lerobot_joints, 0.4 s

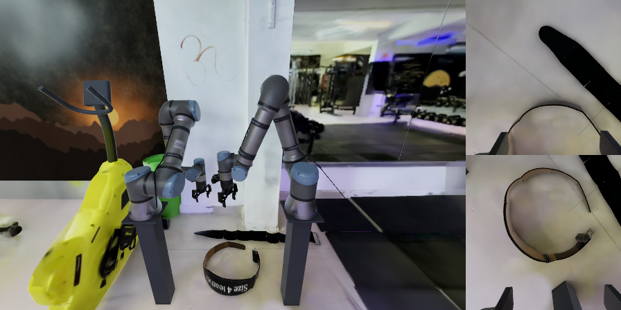R joints -6 -110 -137 -27 92 32, 166 -26 574, -4 -8 -100, 78 -62 2, 88. L joints -100 -135 -133 -3 90 -50, 386 185 452, 0 0 -100, 64 -77 -1, 88. Camera -740 -78 1212, 94 2 -34, 2 -100 -2
{"right_j1.pos": -6.2, "right_j2.pos": -110.2, "right_j3.pos": -137.3, "right_j4.pos": -27.2, "right_j5.pos": 91.6, "right_j6.pos": 32.1, "right_grip.pos": 100, "left_j1.pos": -99.8, "left_j2.pos": -135.1, "left_j3.pos": -132.8, "left_j4.pos": -2.5, "left_j5.pos": 90.0, "left_j6.pos": -50.0, "left_grip.pos": 100}

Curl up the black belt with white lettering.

{"right_j1.pos": 3.4, "right_j2.pos": -136.7, "right_j3.pos": -128.0, "right_j4.pos": -4.0, "right_j5.pos": 87.8, "right_j6.pos": 40.1, "right_grip.pos": 100, "left_j1.pos": -99.8, "left_j2.pos": -135.1, "left_j3.pos": -132.8, "left_j4.pos": -2.5, "left_j5.pos": 90.0, "left_j6.pos": -50.0, "left_grip.pos": 100}
